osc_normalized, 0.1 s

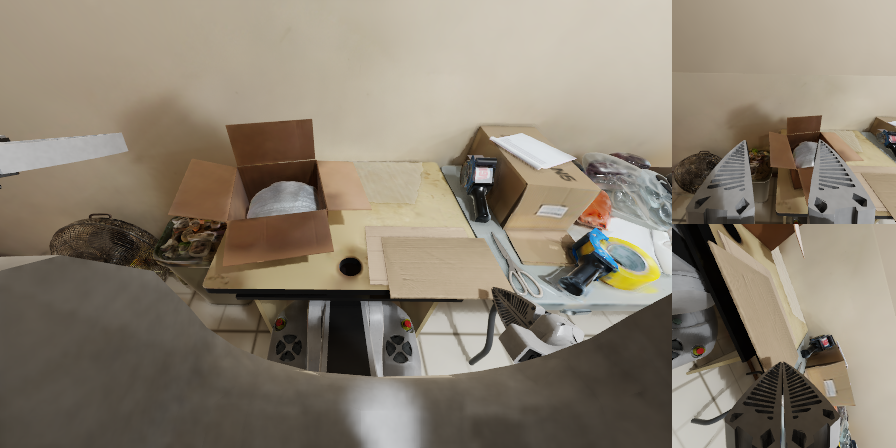R 43 -341 45, 91 -2 -41, 37 -36 86, 0. L 15 338 416, 94 1 -35, 2 -100 2, 119. Base. Head 0 45. Camera -240 24 550, 70 1 -71, 1 -100 0

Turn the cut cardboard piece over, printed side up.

[-0.014, 0.026, 0.004, -0.020, -0.028, 0.010, 1.00, 0.000, 0.000, 0.000, 0.000, 0.000, 0.000, -0.98, 0.000, 0.000, 0.000, 0.000, 0.000]
